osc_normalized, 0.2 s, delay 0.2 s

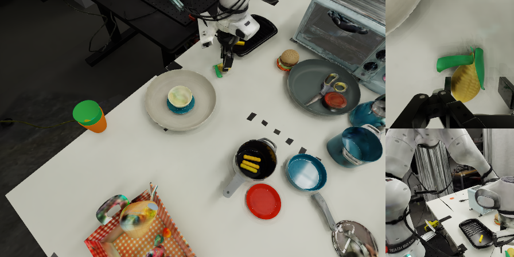R 404 -225 28, 1 1 -100, -69 72 0, 62. Camera 699 -755 654, -29 34 -89, 76 65 0

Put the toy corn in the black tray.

[-0.002, -0.002, -0.001, 0.000, 0.000, 0.000, -0.41]
